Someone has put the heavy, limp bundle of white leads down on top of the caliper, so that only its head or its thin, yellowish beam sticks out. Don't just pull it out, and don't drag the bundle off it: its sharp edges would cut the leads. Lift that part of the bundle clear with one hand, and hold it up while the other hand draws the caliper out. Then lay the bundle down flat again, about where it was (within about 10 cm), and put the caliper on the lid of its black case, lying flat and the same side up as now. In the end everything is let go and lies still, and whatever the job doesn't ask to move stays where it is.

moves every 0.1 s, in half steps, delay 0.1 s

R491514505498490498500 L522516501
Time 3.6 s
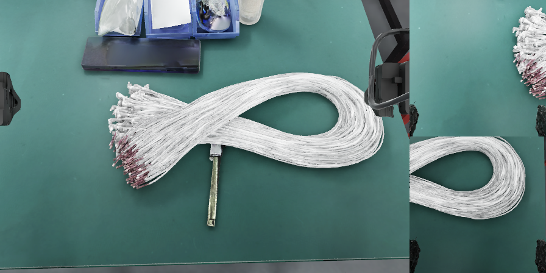C562 R573605322497588547600503501094 L422605318499588547600500503094

R483528510496482497500 L544532500502502500500
R476540515497474495500 L566546501506502499491
R471540520499468496500 L568538501512500500491
R468538524501464496500 L566530507516494500495
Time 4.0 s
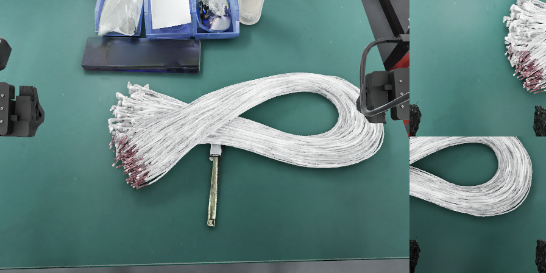C562 R571611322495591542600502509094 L432614317502590544600499497085

R477524523505470497500 L541514514516492500500
R474526525502470498500 L542518516516490500494
R472532526502468498500 L546524516516490500494
R466540528500464498500 L563534511516494500500
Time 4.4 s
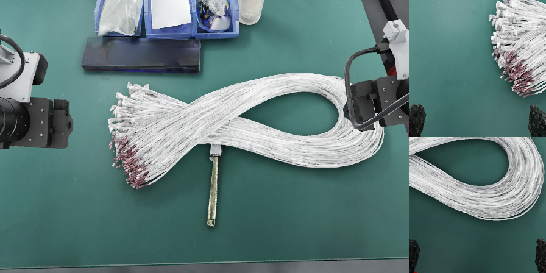C562 R568616324491591540597500522094 L441620317502589546600500496080

R471532522500470498500 L545520512514492498500
R471530522500470498500 L540518516516490498494
R470532524500468498500 L546520516518490498494
R466542524498464500500 L563532513516494498500
